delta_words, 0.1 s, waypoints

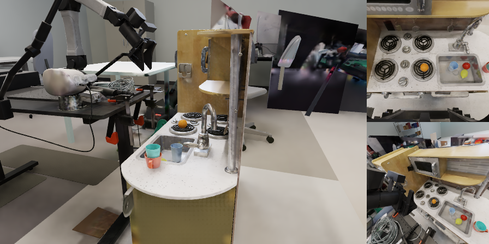R -168 102 1055, 63 74 -22, -30 -2 -95, 74. Camera 389, 0 32 95, 100 0 0

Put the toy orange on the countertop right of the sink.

R right 57 down 96 near 10 tipaway 1
